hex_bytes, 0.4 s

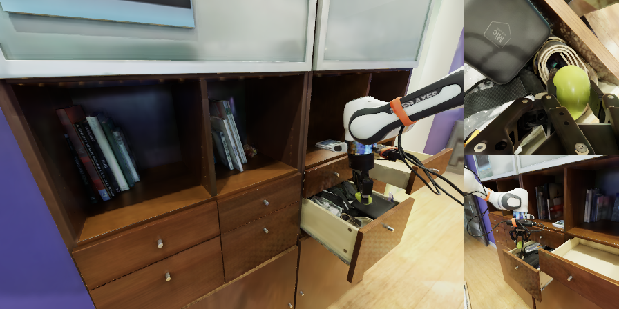R 444 401 572, 10 98 -18, -31 -14 -94, 37. Camera 309, -2 34 94, 100 6 0

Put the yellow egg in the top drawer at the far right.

7FF7FE7FF800800800FEA
